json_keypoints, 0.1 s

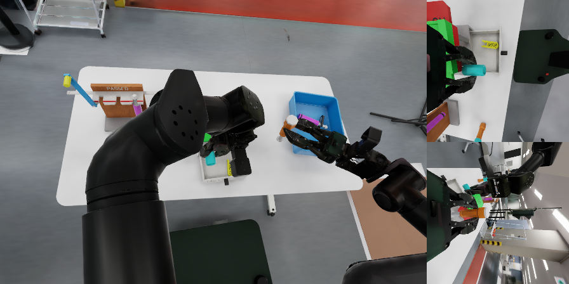R 443 -191 266, 64 76 -14, 77 -64 1, 26. L 435 35 97, 2 21 -98, -4 98 21, 34. Camera 176 188 850, 37 -21 -91, -16 -97 16
{"right": {"points": [366.8, -282.4, 282.2, 425.8, -176.7, 265.2, 460.9, -206.2, 265.8]}, "left": {"points": [432.2, 10.2, 214.0, 434.0, 61.5, 102.2, 436.0, 9.0, 91.1]}}

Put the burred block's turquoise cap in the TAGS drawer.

{"right": {"points": [366.8, -282.3, 282.2, 435.7, -184.9, 265.4, 451.0, -197.8, 265.6]}, "left": {"points": [433.8, 7.7, 193.6, 432.7, 42.6, 78.4, 432.7, 23.1, 74.2]}}
